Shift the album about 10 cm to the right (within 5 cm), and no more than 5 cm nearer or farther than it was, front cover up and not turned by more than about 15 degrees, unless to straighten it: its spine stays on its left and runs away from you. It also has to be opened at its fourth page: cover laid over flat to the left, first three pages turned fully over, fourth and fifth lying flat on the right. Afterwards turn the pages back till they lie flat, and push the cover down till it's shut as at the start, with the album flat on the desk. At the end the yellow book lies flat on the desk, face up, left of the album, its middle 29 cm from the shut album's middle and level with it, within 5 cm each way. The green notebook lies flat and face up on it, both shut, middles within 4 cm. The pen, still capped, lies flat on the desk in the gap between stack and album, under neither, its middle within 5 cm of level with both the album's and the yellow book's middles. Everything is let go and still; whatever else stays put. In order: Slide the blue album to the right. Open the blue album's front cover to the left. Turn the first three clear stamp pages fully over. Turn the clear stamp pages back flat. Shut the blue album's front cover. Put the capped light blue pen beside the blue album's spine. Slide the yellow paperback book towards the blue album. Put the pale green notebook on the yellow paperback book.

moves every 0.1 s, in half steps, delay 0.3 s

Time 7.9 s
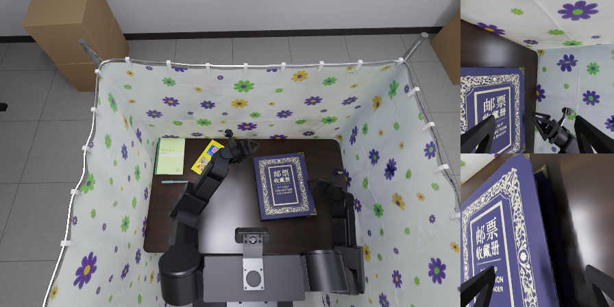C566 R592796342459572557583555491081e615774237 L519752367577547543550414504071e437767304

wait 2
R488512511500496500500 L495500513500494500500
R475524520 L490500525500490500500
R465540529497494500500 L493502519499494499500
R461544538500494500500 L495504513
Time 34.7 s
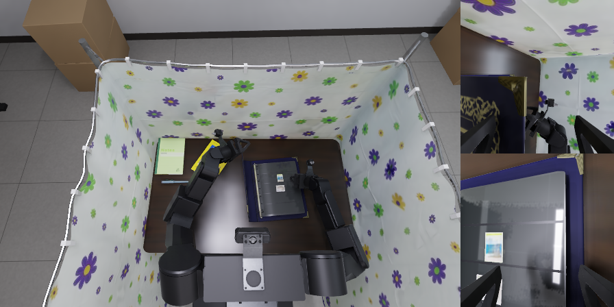C566 R576811353465582545594534510069e618770258 L508752369575545548549413505071e431768300

R493538493
R493536493
R492528491494502503500
R493520490494502503500
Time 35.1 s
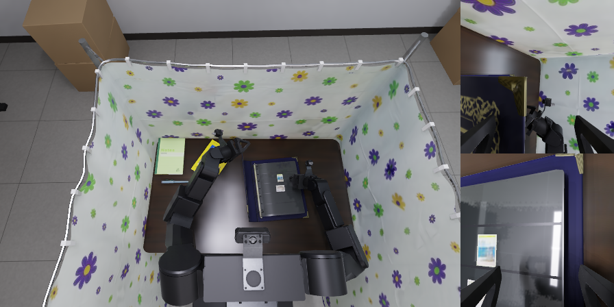C566 R576814354466582546594533511069e618770258 L508752369575545548549413505071e431768300

R492512491
R493512493
R493512493
R493512493
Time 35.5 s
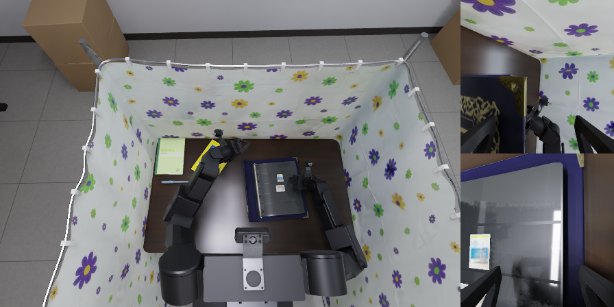C566 R575817354466582545594533511069e617771258 L508752369575545548549413505071e431768300

R495510494
R497508494
R499506496
R499506496
R499506496
R499506496
R499506496
R499506496
R499506496
R499506496
R499506496
R499504496
R499498496
R500490497
R493490495
R486492496
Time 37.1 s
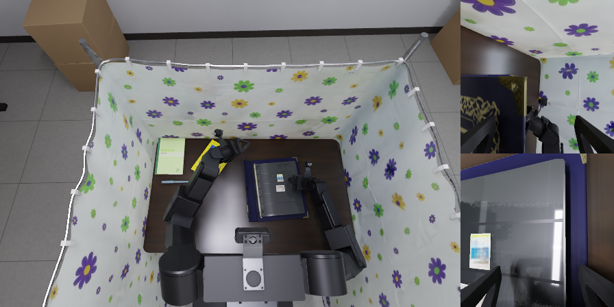C566 R575817353466582545594534510069e617772258 L508752369575545548549413505071e431768300

R477492499
R472492499
R472492499
R475490499501494501500
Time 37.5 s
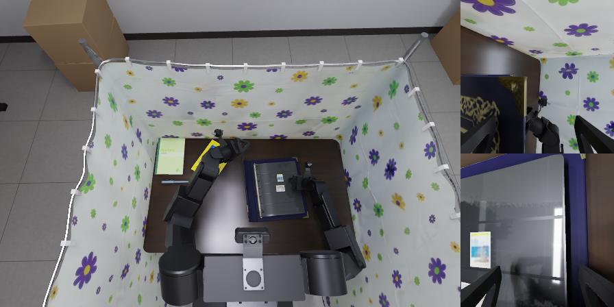C566 R575817353467583544594534508069e616772258 L508752369575545548549413505071e431768300

R480484499501494504500
R482476500504494507500
R486466502503496516500
R494456505503498521500
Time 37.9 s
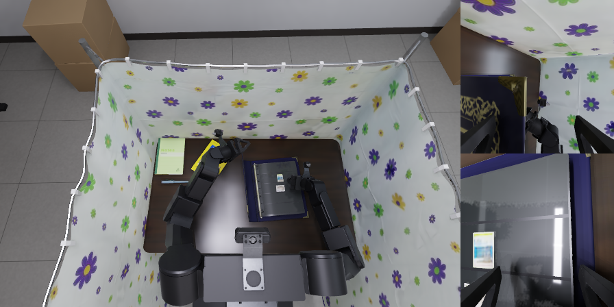C566 R573817352467584544594533507070e616773258 L508752369575545548549413505071e431768300

R501448510503498524500
R505442514504500526500
R503436516506500522500
R499432514508500517500
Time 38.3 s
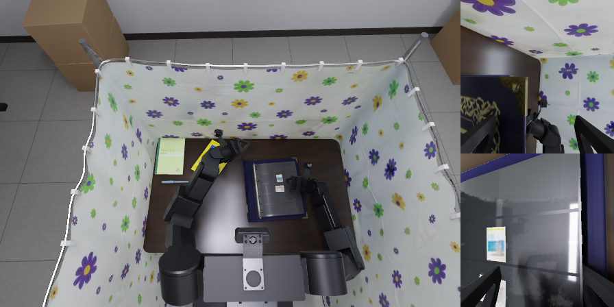C566 R571815350456580541589545507070e616773256 L508752369575545548549413505071e431768300

R494420514514502509500
R485406513520504504500
R467382511522502504500
R451368509522502504500
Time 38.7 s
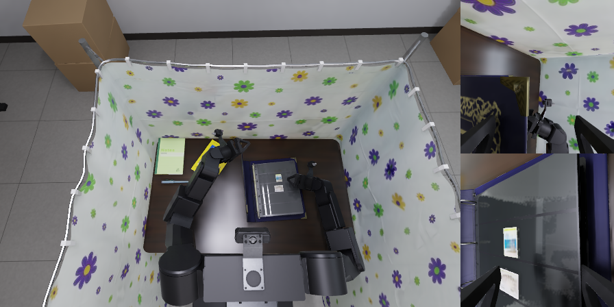C566 R570809350445574540581558504070e616773255 L508752369575545548549413505071e431768300

R432362508525502504494e471520518
R420360507525500504494e463524531
R408362508528500507492
R407366511530500503500
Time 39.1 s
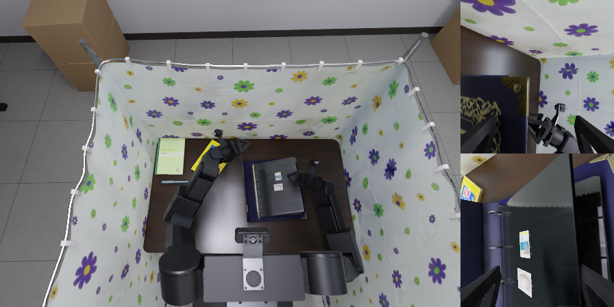C566 R566795349447571546580559501069e614774254 L508752369575545548549413505071e431768300

R402386502522498504500
R400398499518496505500
R421418502517494504500
R440432503517494504500e490490555
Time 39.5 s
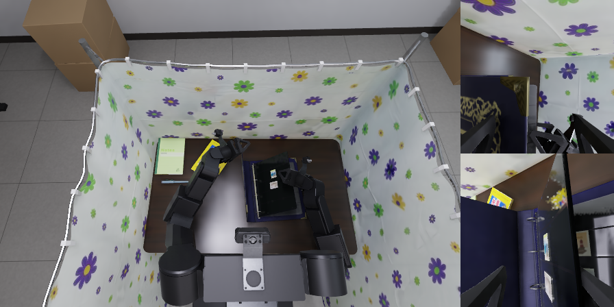C566 R551779349448566554579561501060e606779260 L508752369575545548549413505071e431768300

R477452507514498501500e508486536
R493458507514496498500
R505462509511498498500
R507462510511498498500
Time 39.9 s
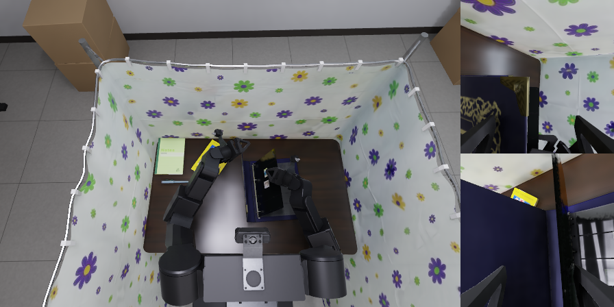C566 R538772348446563555577564502060e599781268 L508752369575545548549413505071e431768300

R507462510513498496500
R507464510513500496500
R505472506510500499500
R500486503
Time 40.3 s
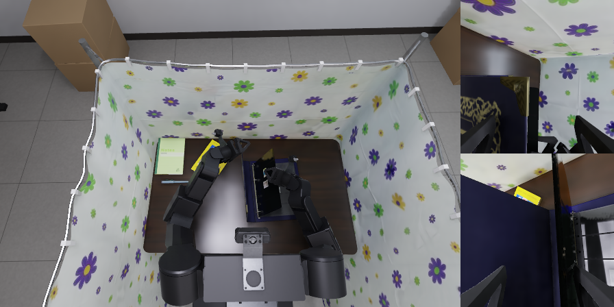C566 R536771348445563555577564504060e599780269 L508752369575545548549413505071e431768300

R503492503
R503494503
R503496503
hold
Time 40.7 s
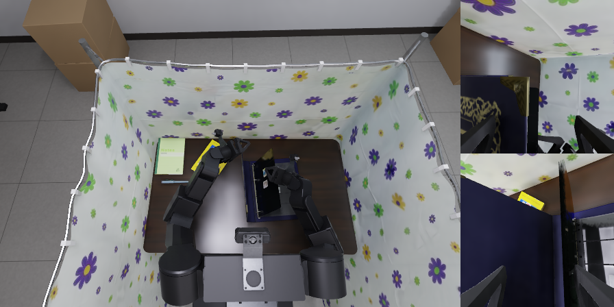C566 R537767348445561557577563507060e600780271 L508752369575545548549413505071e431768300

hold
R518508502 L490500498
R538518503499498499500 L480500496
R575546508493502495500 L472500496
R596574508489502494500 L468500497
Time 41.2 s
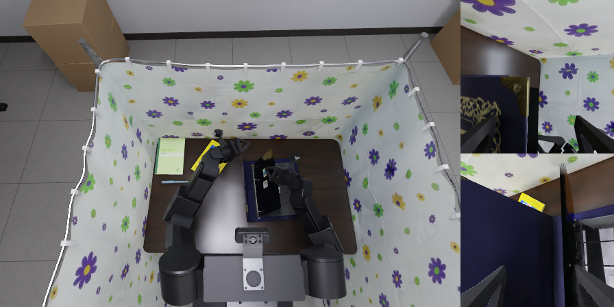C566 R537766348444560558577563509060e601779270 L508752369575545547549413505071e431768300

R603600507483502494506 L482498498
R603608507481502493506 L490498498
R590618505479500495508 L499496499
R582624504480500496505 L499496499
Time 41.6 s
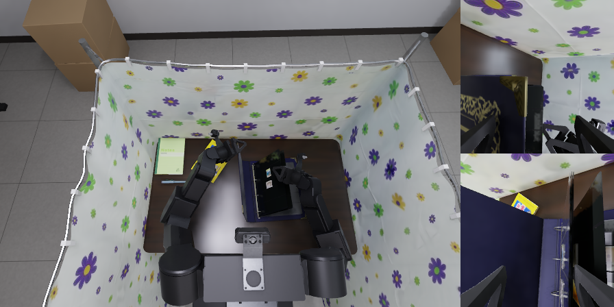C566 R548770350443560556578561514061e608777264 L504753369575546547550413505071e428768298

R569632499479500495500 L499496499
R562638497478500493500 L497496497
R546622494481500493500 L500496497
R533608489483500494500
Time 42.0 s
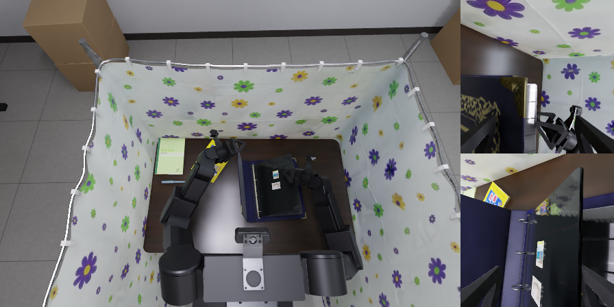C566 R562788352443565550579559514069e615773257 L504753369575546547550413505071e428768298

R522572488490500482500
R520548487493502471500
R515526489497500467500
R510516493500498467500
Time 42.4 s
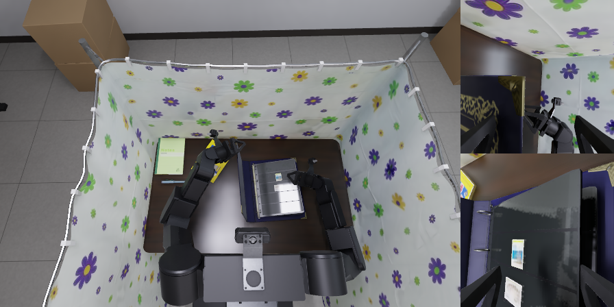C566 R570805354446571545582556510069e617772257 L504752369575545548549413505071e428768298

R502508496501496475500e495502507
R499504499501496483500e494504505
R494504500
R493504498
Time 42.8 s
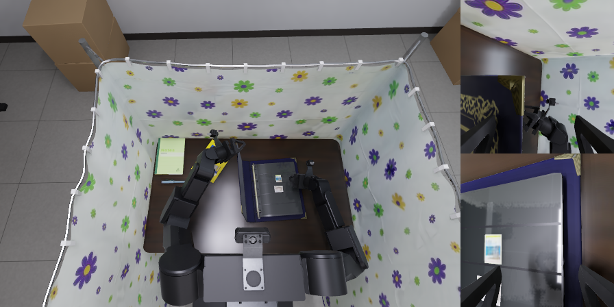C566 R575811352465582544593535509069e618771258 L504752369575545548549413505071e428768298

R492504497
R493506495
R492506497
R493506495
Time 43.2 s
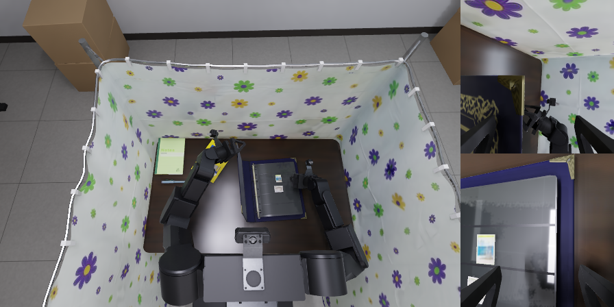C566 R576811353469584545595530510069e618771258 L504752369575545548549413505071e428768298

R494504497
R496504498
R494504500
R496504498
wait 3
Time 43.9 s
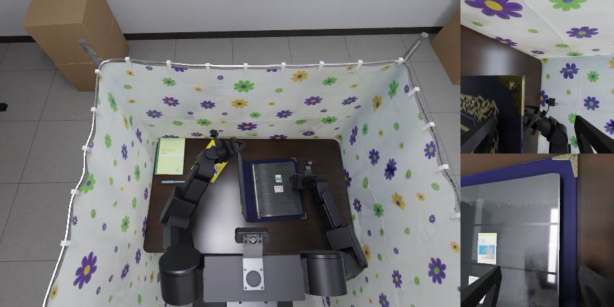C566 R575811352469584544595530510069e618771258 L504752369575545548549413505071e428768298

R493506498
R482512498
R480522496
R486528496
R500528497
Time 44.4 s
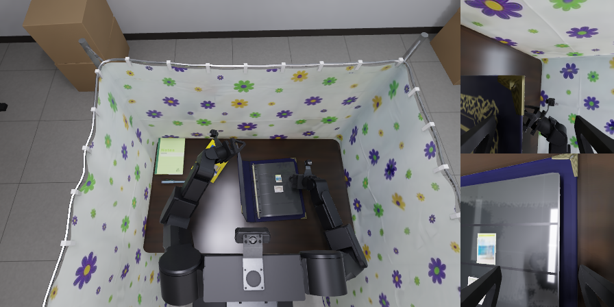C566 R575812352469584544595530510069e618771258 L504752369575545548549413505071e428768298

R506532495
R503530494
R502528493
R502522493
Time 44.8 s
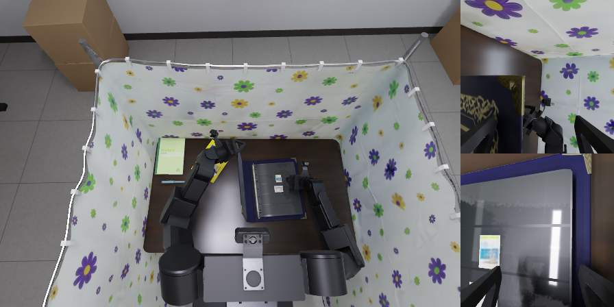C566 R572815353468583545595530510069e616773259 L504752369575545548549413505071e428768298

R502516493
R502512493
R502510493
R502510493
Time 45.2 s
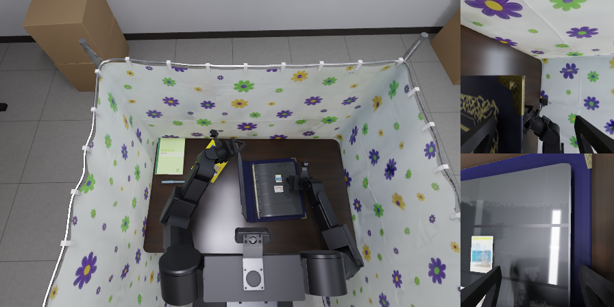C566 R572817353468583545595530510069e615773259 L504752369575545548549413505071e428768298

R502510493
R500508494
R500506494
R500506494
R500506494
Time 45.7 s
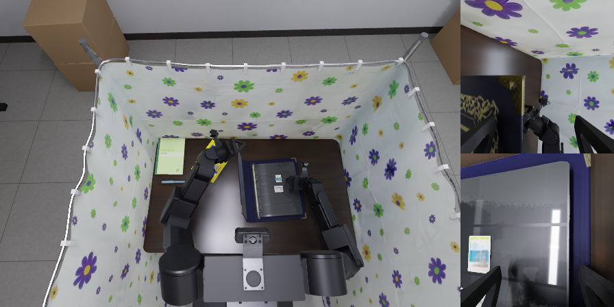C566 R572818353469584545595530510069e615773259 L504752369575545548549413505071e428768298

R500506494
R500506494
R500506494
R500506494
R500506494
R500506494
R500506494
R500498494
R502490496
R493490495
R489492497
R483494496
R478494496
R478494496
R482492498
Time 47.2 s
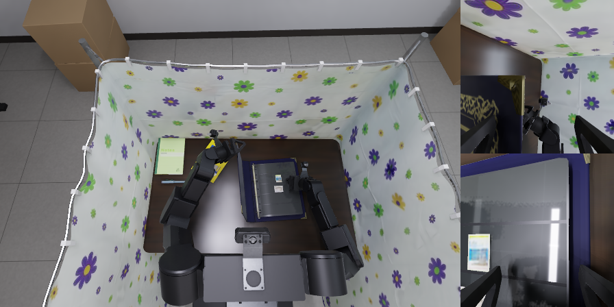C566 R572818353470584544595530509069e615773259 L504752369575545547549413505071e428768298

R489486499501498504500
R492478500500498508500
R493468501500500518500
R498458504500500524500
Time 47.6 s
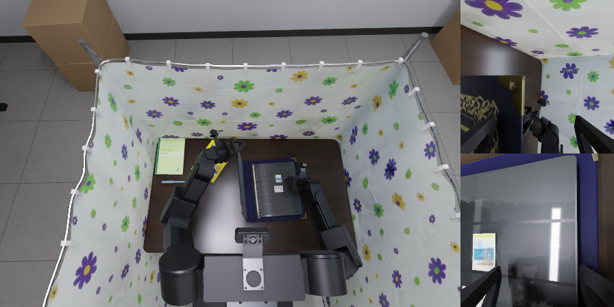C566 R570818352469584544595530509069e614774258 L504752369575545547549413505071e428768298

R501452504501500528500
R504446507503500530500
R503446506502500526500
R500446506500500521500
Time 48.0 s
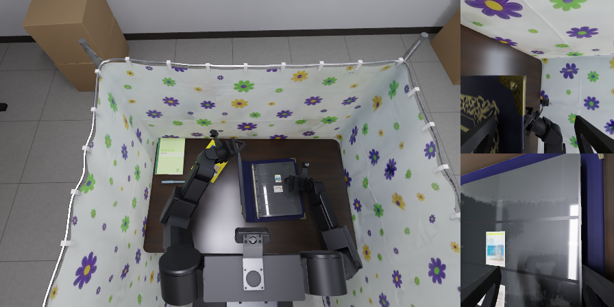C566 R569814351458581542590543508070e614774257 L504752369575545547549413505071e428768298

R493434507506502513500
R486420505515506505500
R466396504520506504500
R449382500519504507500
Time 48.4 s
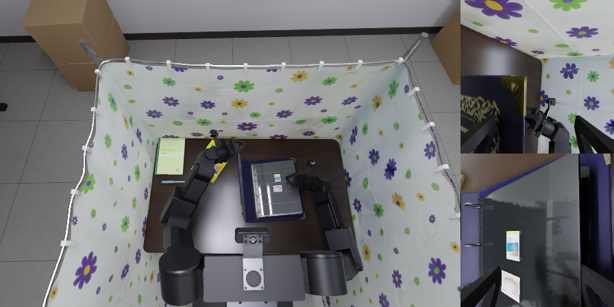C566 R568807351445573541582558506070e615774256 L504752369575545547549413505071e428768298

R432376499519502507495
R425374501521502505495e460522531
R415376504522500507492e455522546
R402382502521500508495
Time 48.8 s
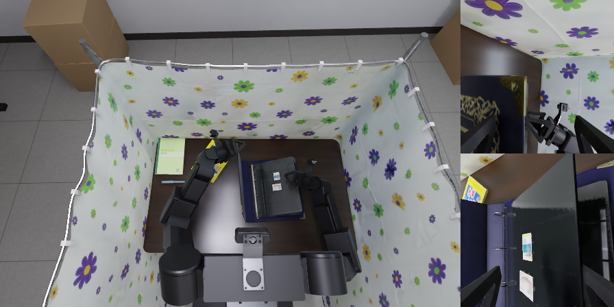C566 R563794350447570548580559503069e613775255 L504752369575545547549413505071e428768298

R401400498517498506500
R400410496515496505500
R419432497513496505500
R438444497511494506500
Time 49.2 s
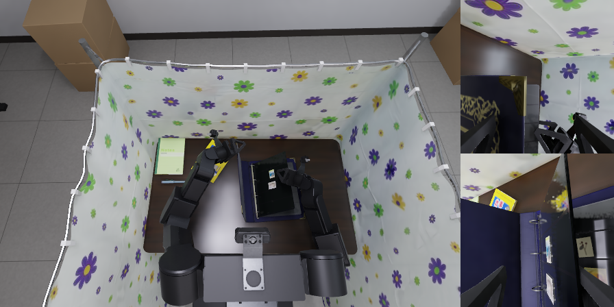C566 R549778349448565555579561503060e605779261 L504752369575545547549413505071e428768298

R473464500507498502500e501490531
R488470505508498500500e513486523
R497472506508496500500
R507476505507498499500
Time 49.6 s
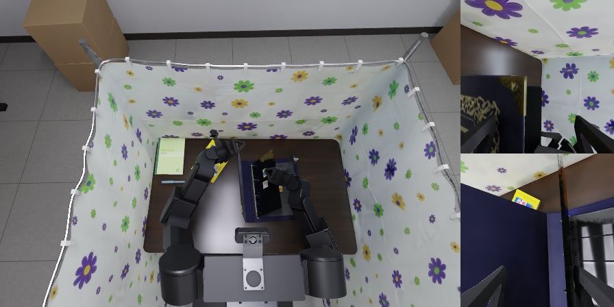C566 R536770348446563556578563505060e597782269 L504752369575545547549413505071e428768298

R508476506507500499500
R508476506507500499500
R505480506
R503488503
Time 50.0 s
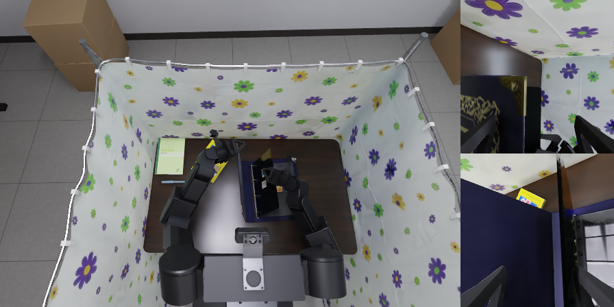C566 R534769348445562556577563506060e598781271 L504752369575545547549413505071e428768298

R501494501
hold
hold
hold
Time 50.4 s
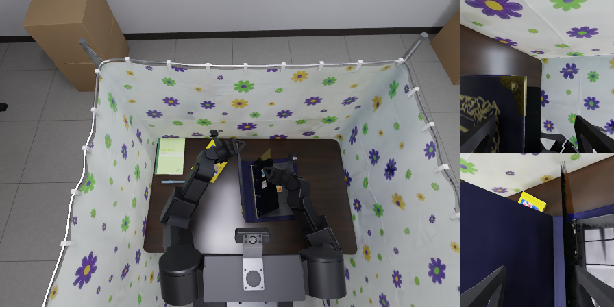C566 R535767348445561558578563508060e598780272 L504752369575545547549413505071e428768298

hold
R479496498
R459494497
R417492492501498499488
R383496484503498500488
R374506480500492503488 L483504499501492501500
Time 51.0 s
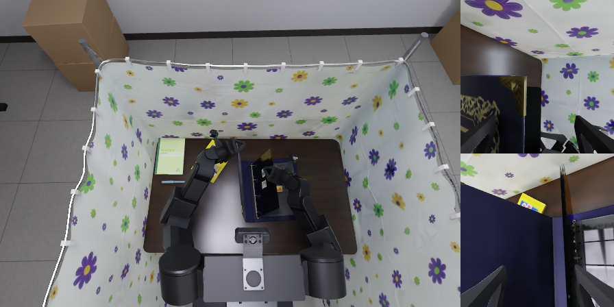C566 R535767348446561558578563507060e598780272 L504752369575545547549413505071e428768298

R392520482497492506500e431514525 L469506498504486502500
R496536498494494508484e507508472 L434518492504484502500
R582546510488492511487 L408526491504484502500
R660560525484506509480 L390542492504484504500
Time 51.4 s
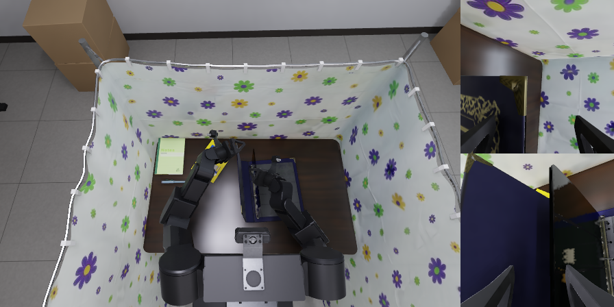C566 R516765346446559560578562509044e588782279 L502752368574545549549413506071e426769296

R665570521481504509488 L391550490503488503500
R641562518484502509485 L399562489501490501500
R631560516484502509492 L400572494499488501500
R601554511484504506490e535488455 L407588498494488503500
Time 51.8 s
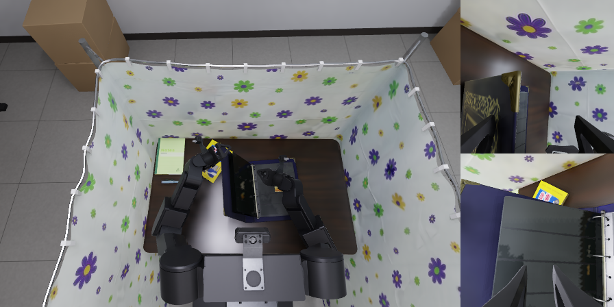C566 R528769347434555551570570513019e596781270 L486759367569545557550414507071e418772285

R577550508486506502500 L406600501494488503500
R534536499490502504500 L416608500493490501500e492514434
R514528495493502501500 L419616500491488502500e500516443
R509524492494502500500 L428620501490488504500
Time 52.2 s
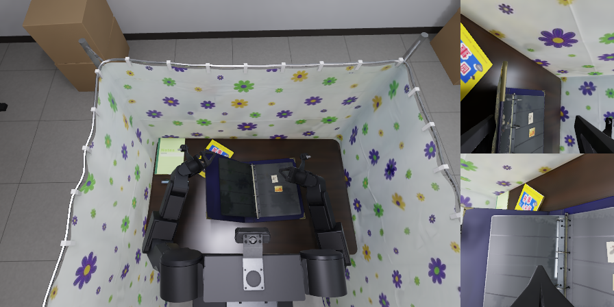C566 R549775351430554548565575511000e607778260 L469770364566543562551414506071e410775269

R506522492494502500500 L438622500490492504500
R506522492493502498500 L449616500490492504500
R507522493493502498500e509494492 L455612501490492504500
R506518495 L470588500491494502500
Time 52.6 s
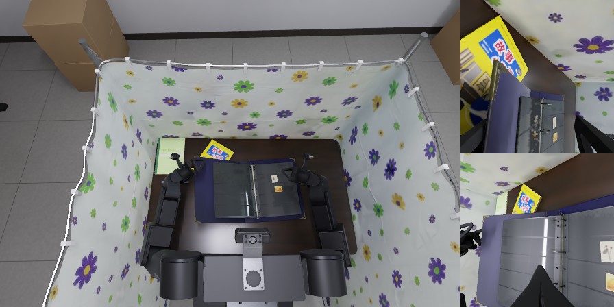C566 R551776351430553547564576510000e608778259 L457789363563545563551415509071e409777259

R503512497 L479574500491494502500
R494508497 L493542498
R493504498 L499524499
R496502498 L501512499
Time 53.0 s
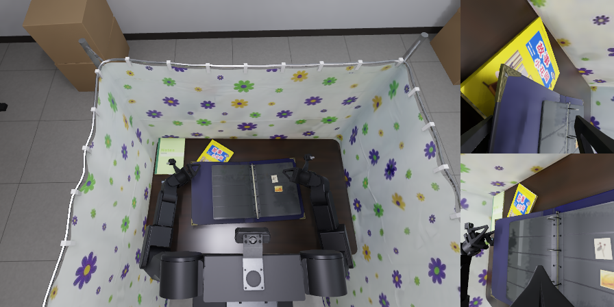C566 R553778350431555547565576508000e609777258 L449805364560548564553416514071e409777256

L503510500
L503510500
L503510500
L503508500
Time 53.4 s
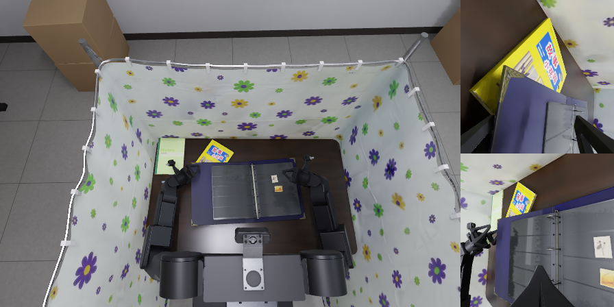C566 R552779350431555546565576507000e609777258 L448808364559549564553416515071e409777256

L503506500
hold
hold
hold
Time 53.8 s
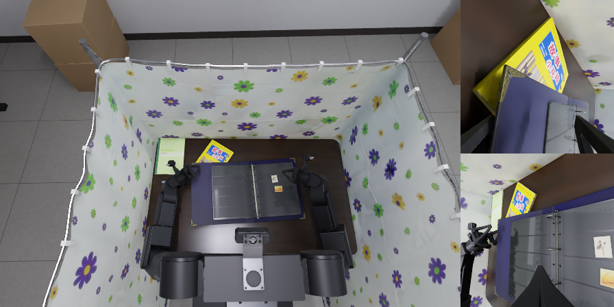C566 R552779350431555546565576507000e609777258 L448809364559549564553417516071e410778256

hold
L504480502
L508458500501502499500
L521416502506504497500
L531382507510506496500
L548360508514508495500
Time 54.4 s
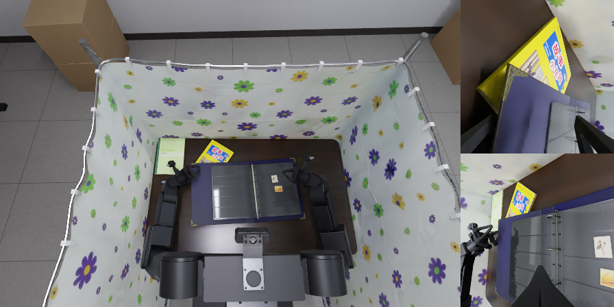C566 R552779350431555546565576507000e609777258 L448810364558550564553417518071e410778256

L552354512516508497500
L564354515516510497500
L570358515514510498500
L584370513514512498500
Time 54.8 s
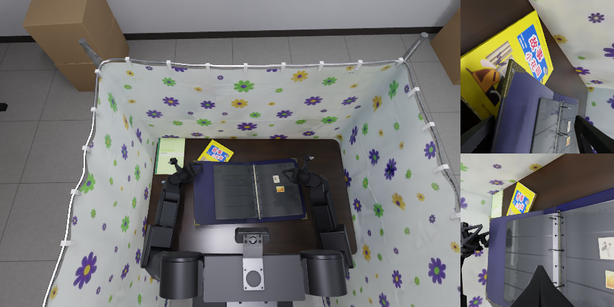C566 R552779350431555546565576507000e609777258 L454797362560551562551416520071e410777258

L594376509514514498500e536498575
L600390506510514496500e546498580
L607396508509514495500
L612408507509514498500
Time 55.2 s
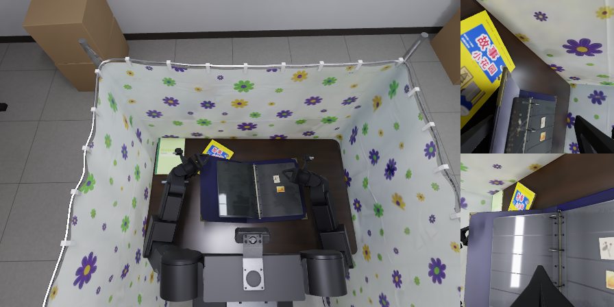C566 R552779350431555546565576507000e609777258 L465776365562549561551415516071e412776268

L612416507509514498500
L617430504506514497500
L619440506503512497500
L619454506503512497500
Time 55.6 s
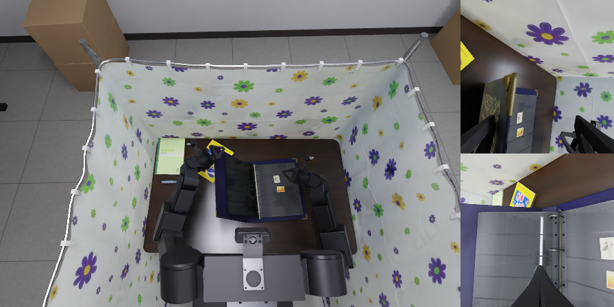C566 R552779350431555546565576507000e609777258 L484761368567547558550414513071e422775283

L619466509503512497500
L614490513499510499500
L613502514497510500500e589492536
L607514514497508500500e584496524
